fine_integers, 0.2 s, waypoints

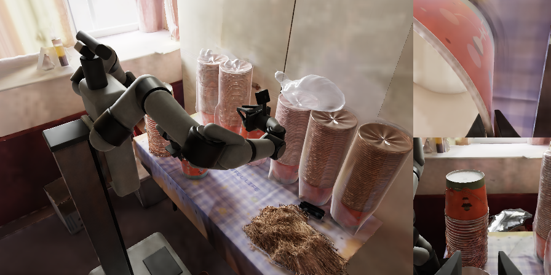R 408 -200 474, 1 100 0, 100 -1 0, 23. L 291 57 124, 16 0 -99, -99 0 -16, 5. Camera -225 -815 991, 49 64 -59, 79 -61 0
40786,-20045,47446,-12175,-12036,-12111,2272,29085,5665,12385,-21446,21348,-1721,516

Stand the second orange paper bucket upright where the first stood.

40781,-20038,47431,-12130,-12040,-12132,2476,28913,5576,12307,-21463,21444,-1675,380
